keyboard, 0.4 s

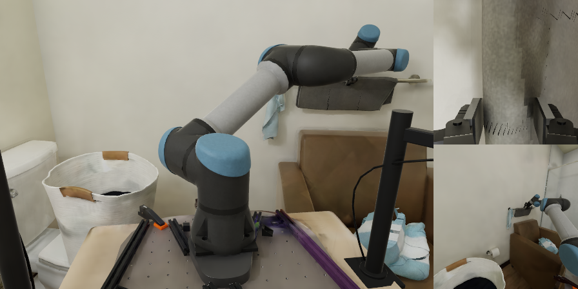R 604 160 1457, 11 67 74, -10 74 -66, 36. Camera 450, 0 31 95, 100 0 0

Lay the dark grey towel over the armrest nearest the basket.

> r1 w1 x36
